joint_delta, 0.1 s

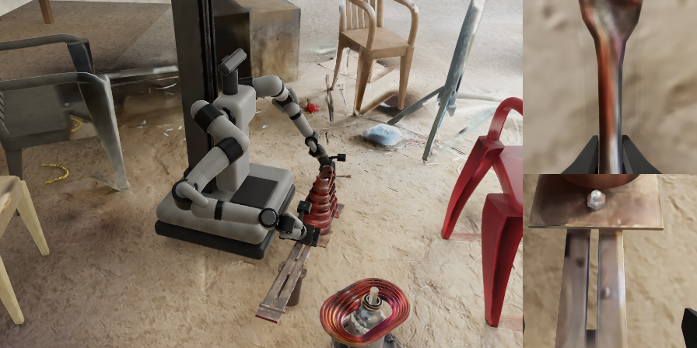R joints 27 71 26 -126 17 5 -79, 399 -253 251, 1 64 -77, 100 -1 1, 88. L joints -11 62 -48 -64 70 2 -6, 376 485 25, 51 5 -86, 9 -100 0, 13. Torso joints 15. Base. Camera 673 -1472 1372, -27 78 -56, 94 33 0

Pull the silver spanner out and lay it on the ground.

R500508500501503499504501 L500500500501500500500487
